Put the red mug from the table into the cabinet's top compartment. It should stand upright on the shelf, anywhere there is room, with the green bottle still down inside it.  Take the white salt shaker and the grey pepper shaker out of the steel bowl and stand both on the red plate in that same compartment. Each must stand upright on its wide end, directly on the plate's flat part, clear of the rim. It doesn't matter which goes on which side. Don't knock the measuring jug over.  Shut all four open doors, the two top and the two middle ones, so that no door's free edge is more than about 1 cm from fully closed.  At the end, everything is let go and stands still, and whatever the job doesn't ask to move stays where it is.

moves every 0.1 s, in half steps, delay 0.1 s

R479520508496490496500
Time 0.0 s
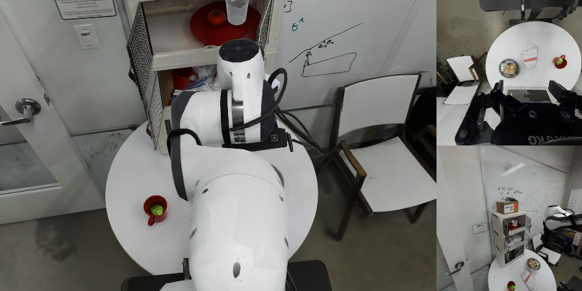C556 R521694376514599510402515491088e505604253

R459540515489478491500
R452548520487474489500
R444558527485468485500
R444562531485464485500
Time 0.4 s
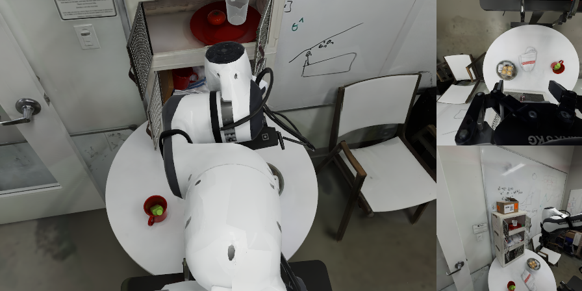C556 R513701377517598505404518479088e505603258

R451552532487468485500
R449552534487468485500
R447552539487466485500
R449548538487468487500
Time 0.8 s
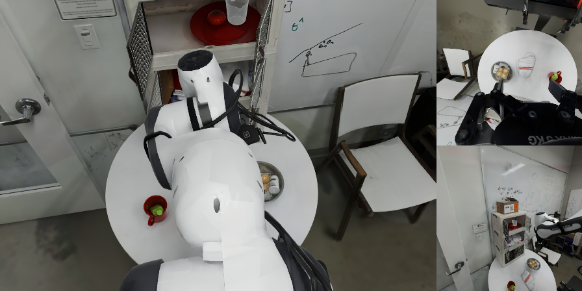C556 R504710379524597502410522462088e504602268

R447554541487466485500
R443556541487466485500
R443556539487466485500
R439560539487466485500
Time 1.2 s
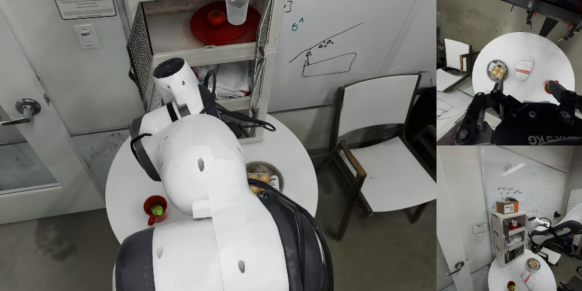C556 R495719382530595500419525447088e502601279

R437562539487466485500
R437564539487468485500
R435566540489468485500
R433568540489470485500
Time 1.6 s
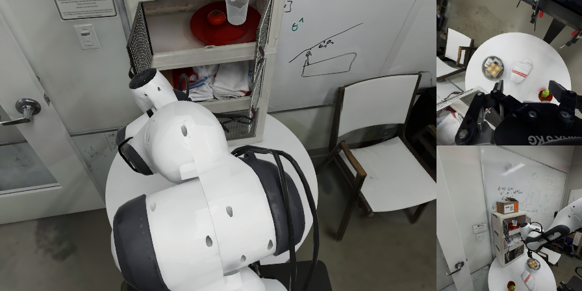C556 R486728384537593499432527432088e499603291

R431570538491470485500
R449552534493480489500
R449552532495480488500
R448554530495480486500
